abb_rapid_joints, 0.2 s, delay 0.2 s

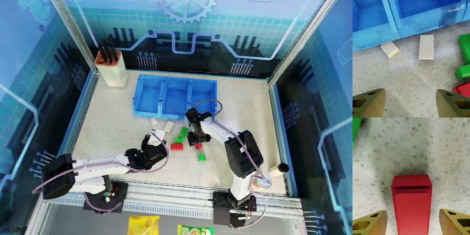R joints 34 109 71 -54 1 13, 273 -123 25, -2 -2 -100, 36 -93 1, 53. L joints -63 76 38 -15 -43 -31, 238 87 116, 81 -8 -58, -21 -96 -17, 47. Camera -84 -30 980, 46 3 -89, 9 -100 1
T_ROB_R: MoveAbsJ [34.0,109.3,71.4,-53.6,0.7,13.0], vmax, fine, tool0;
T_ROB_R: g_MoveTo 53.2;
T_ROB_L: MoveAbsJ [-63.3,76.0,37.9,-14.6,-43.2,-31.2], vmax, fine, tool0;
T_ROB_L: g_MoveTo 47.4;

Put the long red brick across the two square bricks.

T_ROB_R: MoveAbsJ [33.9,109.3,68.7,-49.3,0.6,12.9], vmax, fine, tool0;
T_ROB_R: g_MoveTo 53.6;
T_ROB_L: g_MoveTo 48.1;
